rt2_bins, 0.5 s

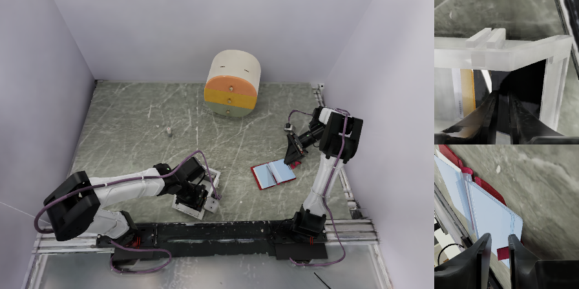R 291 -312 21, -25 76 -61, 18 -58 -80, 18. L 116 73 41, -10 -46 -88, -92 39 -9, 8. Camera -175 35 938, 51 -5 -86, -3 -100 4

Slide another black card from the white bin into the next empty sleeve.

0 128 128 128 128 128 128 201 128 128 128 128 127 128 231
